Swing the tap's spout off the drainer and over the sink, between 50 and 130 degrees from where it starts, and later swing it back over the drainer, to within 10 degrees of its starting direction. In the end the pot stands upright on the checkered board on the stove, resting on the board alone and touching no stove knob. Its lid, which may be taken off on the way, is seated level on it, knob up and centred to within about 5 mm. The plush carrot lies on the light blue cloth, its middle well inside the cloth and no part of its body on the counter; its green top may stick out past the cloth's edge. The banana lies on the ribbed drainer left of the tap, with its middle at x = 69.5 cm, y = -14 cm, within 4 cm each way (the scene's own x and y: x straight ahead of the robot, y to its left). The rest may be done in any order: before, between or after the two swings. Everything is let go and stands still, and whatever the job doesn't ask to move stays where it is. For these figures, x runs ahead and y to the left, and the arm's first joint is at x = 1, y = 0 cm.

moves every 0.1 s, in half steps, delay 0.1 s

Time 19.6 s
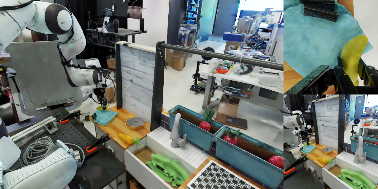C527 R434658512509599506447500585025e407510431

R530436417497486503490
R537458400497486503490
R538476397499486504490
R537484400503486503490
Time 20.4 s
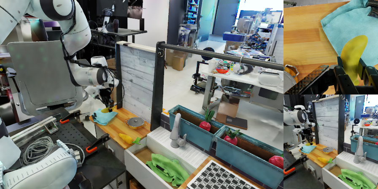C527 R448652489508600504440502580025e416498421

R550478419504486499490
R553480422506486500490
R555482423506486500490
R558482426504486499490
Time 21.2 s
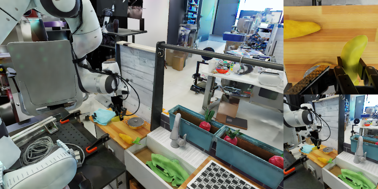C527 R468652466508600504434502575025e427495409

R557482436506486502490
R559484437506486500490
R560484441506486500490
R561486443506486500490
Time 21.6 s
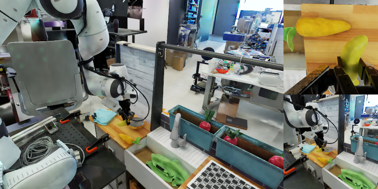C527 R478652455508600505431502573025e434495401

R564486447506486500490
R570488450506486500490
R577490454504486499490
R581494456504486499490
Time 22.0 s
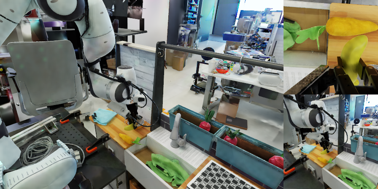C527 R488650445507600506428501570025e439495392

R583500461504486499490
R585504463504486501490
R589508469504486501490
R593510476504486501490
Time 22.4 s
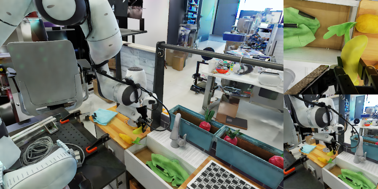C527 R500650437507600507425501567025e443497384

R596518500507488496490
R596524521512490493490
R588536546515492492490
R579542558515494492490
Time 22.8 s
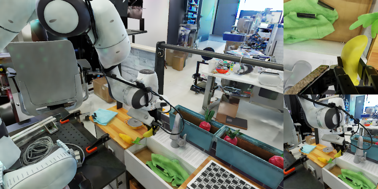C527 R513651434509599509423501564025e447503379

R561538554512496493490
R549542546512496495490
R538542539509496497490
R533540535507496498490
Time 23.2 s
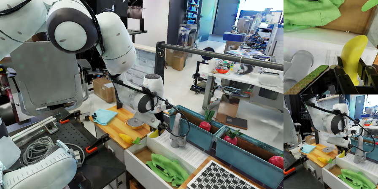C527 R521656439511599513423501563025e451512380

R528536532505496497490
R525530528505496497490
R520526525
R518522522
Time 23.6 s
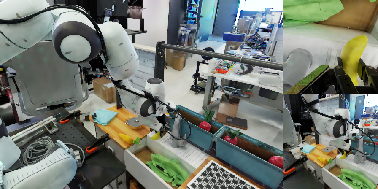C527 R523661442512598514422500563025e452518381

R515520519
R515520519
R513520519
R512516516
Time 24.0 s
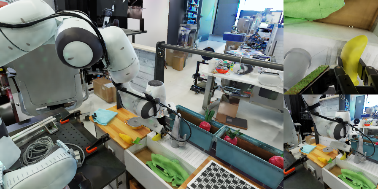C527 R524664443512598515422500563025e453521381

R510510514
R509508511
R507508511
R505508510
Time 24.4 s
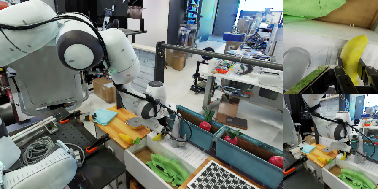C527 R525665444512598515422500563025e453523382

R503508509
R502508507
R500508506
R501508504
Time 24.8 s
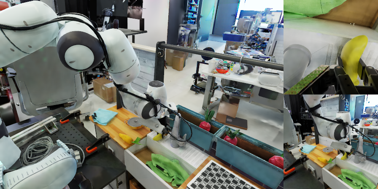C527 R526665444512598515422500562025e453523382

R499506502
R499506502
R498506501
R498506501500500500523
R498506501500500500523
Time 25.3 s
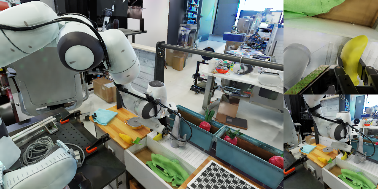C527 R526665445512598516421500562025e453523382

R498506501500500500523
R500502500500500500515
R504496499500500500507
R506492500
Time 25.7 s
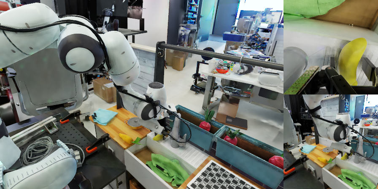C527 R525667445511598516421499562048e453525382

R504492499
R501494498
R499496498
R496496499
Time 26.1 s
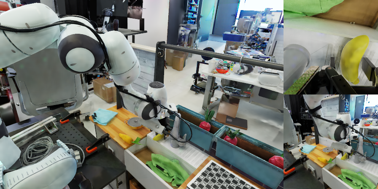C527 R526666445512598516422500562048e453524382

R496496499
R496496499
R494470494
R491442489
R481400480
R469368472
R454350459499502502507
R441342448497502503507
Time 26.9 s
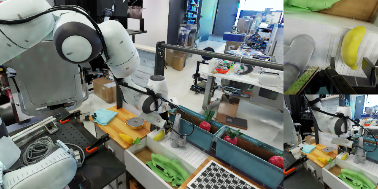C527 R527655445514598516421501562049e451515381

R430344441497502503510
R424346441497504503505
R424348439497504503509
R427350438495504503505
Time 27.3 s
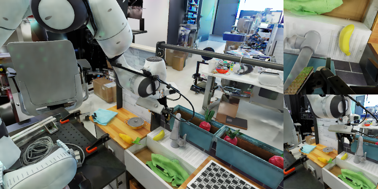C527 R523633440514598515422501563060e445496376

R460364425495502503512
R491378414496502501508
R525414411496502501512
R547446416498502501506
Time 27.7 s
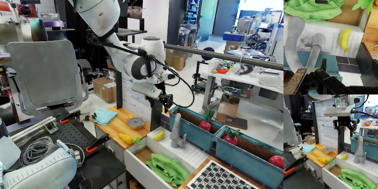C527 R521613431514598513423502564073e435481370

R558472428
R568486441500500500506
R578492449502500501506
R585496455502502499500
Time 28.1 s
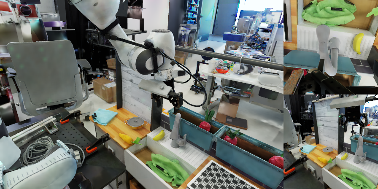C527 R528607419514599510424504565082e434479365

R573530480
R558564503
R544586520
R533592529
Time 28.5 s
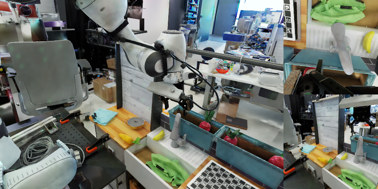C527 R536610415513599511425503566084e438484363

R532588533
R533570529
R531556522498500493500
R531540514498502493500
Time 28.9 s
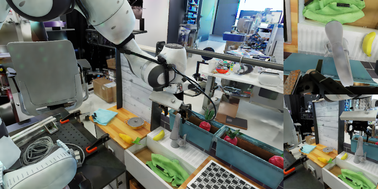C527 R537621419510599512424500565084e443491366

R529528509498502493500
R509518513500512492500
R488512517502522494500
R467510527504532495500
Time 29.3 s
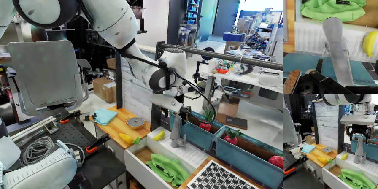C527 R537625422511599512425500566084e445494368

R451508531506538495500
R451502531506546495500
R455494530507552498500
R467490527509558497486
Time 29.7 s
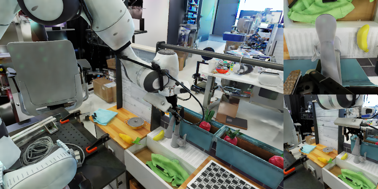C527 R532627428513598513437498578084e444493372

R476488524511560497486
R483490520511560497476
R486492519511560497486
R492492520512560495476
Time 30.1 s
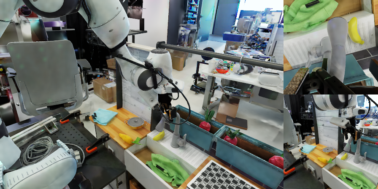C527 R529627433516598513461494592066e441491378

R494492521510558495484
R493494517508544494488
R494494513506536495493
R496494511506530495500
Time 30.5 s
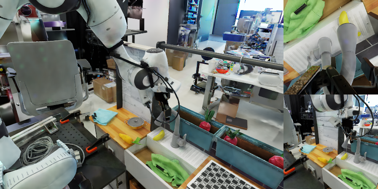C527 R529626437520597513484490598045e439491384

R499492510506528495500
R501492511506526495500
R502494513506526495500
R501494511506520495500
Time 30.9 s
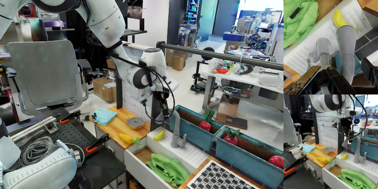C527 R529626439522597512496489599044e438491387

R502494507504514495500
R501494502504508495500
R502496499501506496500
R501496496501506496500
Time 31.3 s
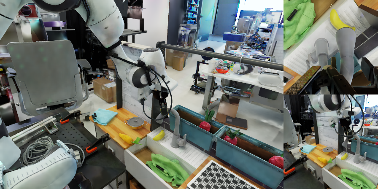C527 R529626440523597512500488599044e437491389

R501496496501506496500
R499496498
R497498497
R495498496
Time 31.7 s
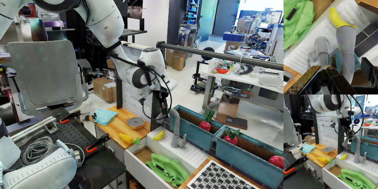C527 R530626440525596512503487599044e437491389

R495498496
R497500497
hold
hold
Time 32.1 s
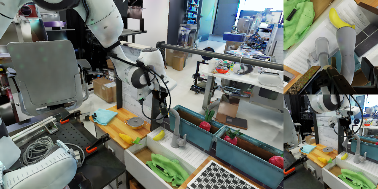C527 R529626440525596512503487599044e437490389

hold
hold
R500500500500498500517
R500500500500500500517
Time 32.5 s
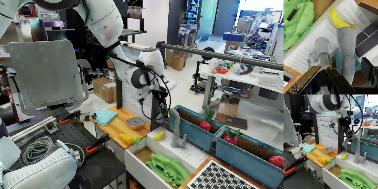C527 R529626440525596512503487599046e437490389

R500500500500500500514
R500500500500500500505
hold
hold
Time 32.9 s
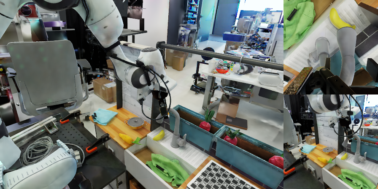C527 R529625440525596512503487599062e436490389

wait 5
R495486496
R487470494
R475444486
R465424483
R449418476501502502500
R433420471501504504500
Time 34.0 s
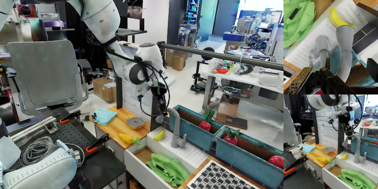C527 R527619439526596512502487599062e433485388

R416456468499516510500
R401492468499526516500
R396522472498532520500
R398540477498534520500
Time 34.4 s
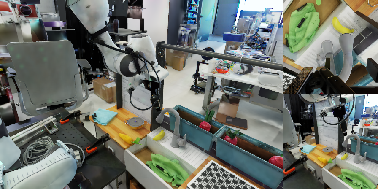C527 R517613435524596511510487599062e426477385

R405548483499534518504
R410550487499536518500
R414552493499536516505
R419552498499536516500
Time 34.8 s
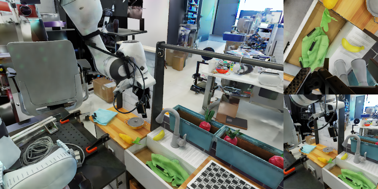C527 R503620432517598506528490596066e423475388

R424554504500536515500
R426560509500536515500
R433568515500536515500
R440570519500534515500
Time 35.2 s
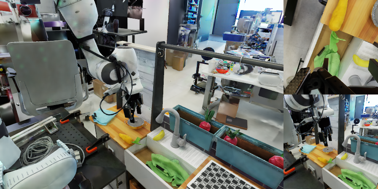C527 R490627432510599502545493589067e421476391

R461558517501526511500
R473554521500524508500
R481548521500520508500
R486544525500520506500
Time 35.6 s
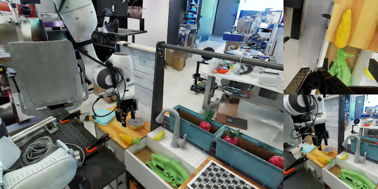C527 R482635433504600500556497583067e422478396

R490540526500516506500
R496536526501514504500
R503532526501512504505
R505530525503510505505
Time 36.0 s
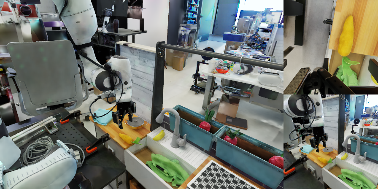C527 R478639434502600499562499578068e422480398

R505530525503510505500
R503530526503510505500
R499532529503508505500
R499528529503506505500
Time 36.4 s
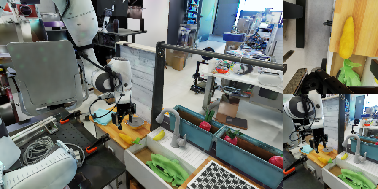C527 R477641435501600499565500576072e423482399

R502524528503504503500
R507518525
R508516523
R508514523
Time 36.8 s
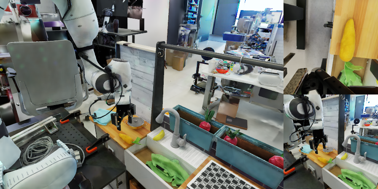C527 R477642435500600499566501575072e424483400

R508514523
R506514521
R504512514
R504508507
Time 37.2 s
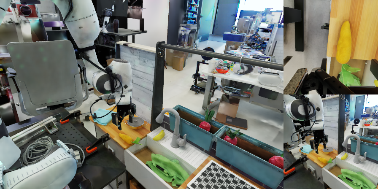C527 R477643438500600500568500574072e424484401

hold
hold
R499496496
R497496495
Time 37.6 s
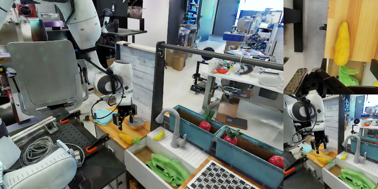C527 R478645439500600501567500574072e425486402

R497496495
R497496495
R497496495
R497496495
R497496495
R497496495
R497496495
R497496495
R497496497
R497494497
R499494498
R498496499
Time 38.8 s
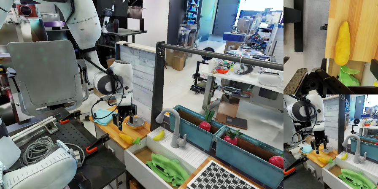C527 R478644438499600501567500574072e425485401

hold
hold
hold
hold
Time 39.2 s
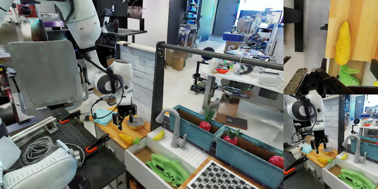C527 R477644438499600501567500574072e425485401

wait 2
R500512500500502500500
R502522501
R502552501500506500500
R503574503500506500500
R507576504500506500500
R514580510501506496500
R518576516501504496500
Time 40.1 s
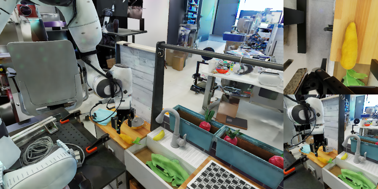C527 R475650436497600499568502573072e427488403

R518570518503504497500
R517564520503504497500
R517556520504504495500
R517548520504504495500
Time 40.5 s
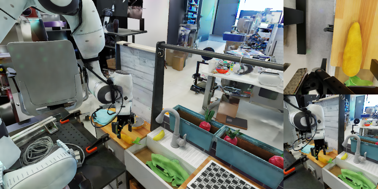C527 R476657436497600499568503573072e429494405

R516544517504504495500
R516542517503504497500
R514542517
R514542517503504497500
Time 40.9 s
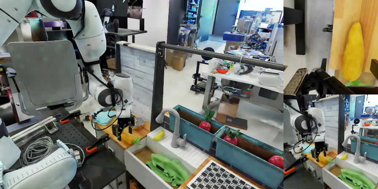C527 R476660436497600499568503573072e431497406

R514538517503504497500
R514532517504502495500
R514526517504502495500
R512524516504502495500
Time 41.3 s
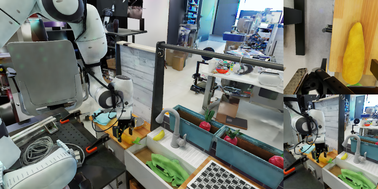C527 R476662436497600498568503573072e432499407

R512522516503502497500
R512522516
R510520514
R508516509
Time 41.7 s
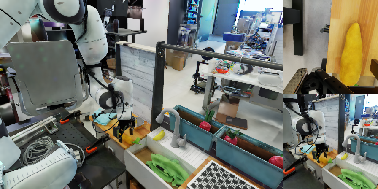C527 R477664437498600499568502573072e432500407

R503510503
hold
hold
R500494500
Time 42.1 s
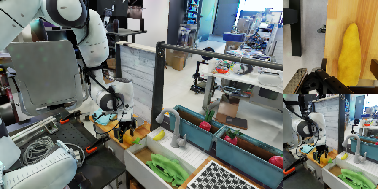C527 R478666438499600500569501573072e433503408

R500494500
R498494499
R497494497
R497494497
R497494497
R497494497
R496494499
R496494499
R496494499
R495496496
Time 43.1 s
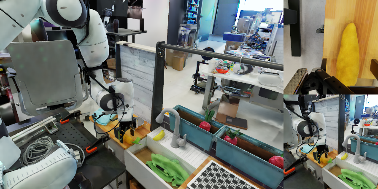C527 R478666439499600500569500572072e433503408

R495498496
R495498494
R497498497
hold
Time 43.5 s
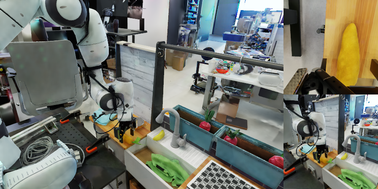C527 R478665438499600500569500572072e433502408

hold
hold
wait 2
R500502500500500500460
R500502500500500500460
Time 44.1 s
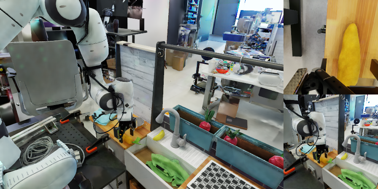C527 R478665438499600500569501572071e433502408

R500502500500500500460
R500502500500500500460
R500502500500500500460
R500502500500500500460
